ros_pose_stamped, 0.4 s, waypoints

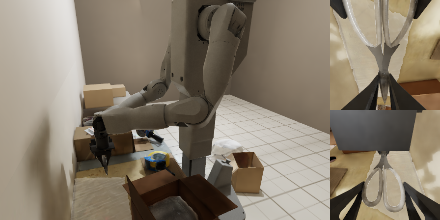R 568 22 168, 1 93 -38, 100 -1 -1, 71. L 566 125 177, 0 7 -100, -100 0 0, 19. Base. Camera 594 981 745, -34 -87 -34, -93 37 0
right_pose: {position: {x: 0.5682, y: 0.0222, z: 0.1682}, orientation: {x: -0.591, y: -0.583, z: -0.394, w: 0.395}}
right_gripper: {position: 0.0714}
left_pose: {position: {x: 0.5658, y: 0.1247, z: 0.1772}, orientation: {x: -0.706, y: 0.707, z: 0.025, w: 0.025}}
left_gripper: {position: 0.0185}
base: {forward: 0.0000, left: 0.0000, turn_left: 0.000}

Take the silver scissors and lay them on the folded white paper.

right_pose: {position: {x: 0.5677, y: 0.0211, z: 0.1649}, orientation: {x: -0.593, y: -0.584, z: -0.392, w: 0.392}}
right_gripper: {position: 0.0308}
left_pose: {position: {x: 0.5646, y: 0.1247, z: 0.1773}, orientation: {x: -0.707, y: 0.707, z: 0.027, w: 0.023}}
left_gripper: {position: 0.0496}
base: {forward: -0.0003, left: -0.0002, turn_left: 0.000}
